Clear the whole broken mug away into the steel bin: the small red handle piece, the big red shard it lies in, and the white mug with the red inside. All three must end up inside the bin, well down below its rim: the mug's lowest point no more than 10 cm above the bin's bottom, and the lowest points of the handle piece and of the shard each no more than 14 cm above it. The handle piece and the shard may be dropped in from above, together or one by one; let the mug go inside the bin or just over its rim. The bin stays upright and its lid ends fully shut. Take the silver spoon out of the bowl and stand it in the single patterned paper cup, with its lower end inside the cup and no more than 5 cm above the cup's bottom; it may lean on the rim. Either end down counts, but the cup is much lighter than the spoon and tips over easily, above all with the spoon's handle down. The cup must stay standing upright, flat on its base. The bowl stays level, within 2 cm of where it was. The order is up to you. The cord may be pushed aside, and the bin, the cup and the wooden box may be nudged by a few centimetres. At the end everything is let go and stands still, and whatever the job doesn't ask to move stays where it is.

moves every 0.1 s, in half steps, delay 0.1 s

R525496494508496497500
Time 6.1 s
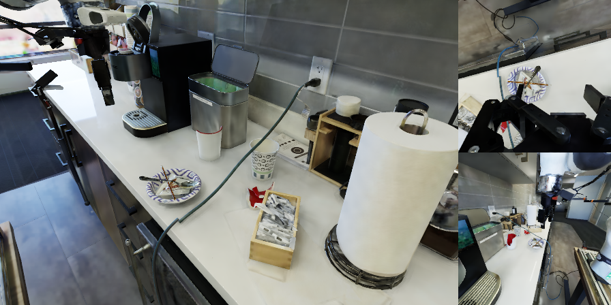C532 R426568411511598486460518590088e350479325

R549490488517490494500
R589484477531482490500
R616478462540476484500
R628474452548472482500
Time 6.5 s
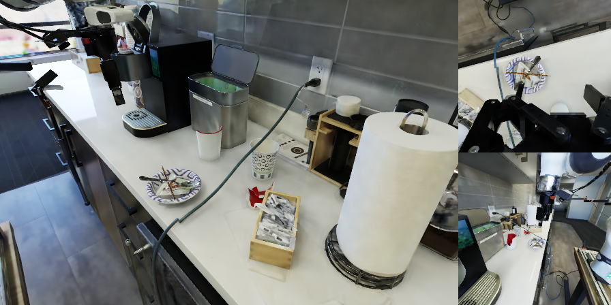C532 R435567411515599495457511589088e350479323

R631470448550470478500
R629468449551470475500
R628468452550470474500
R623470458548470472500
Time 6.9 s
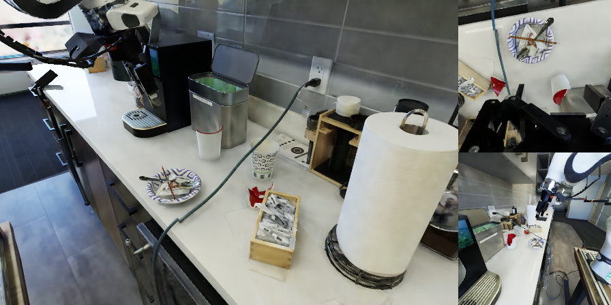C532 R457563405524595521446495584088e350479317

R618472466546472471500
R597478474538476474500
R582484484531480478500
R552492496518486484500
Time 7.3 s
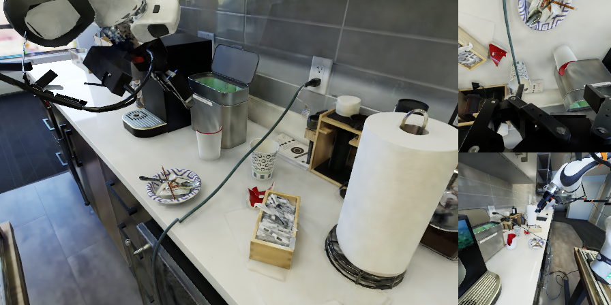C532 R477558397532582547434484573088e355480312

R527496505510490489500
R513496509506494494500
R506494510504496495500
R507494507504496495500
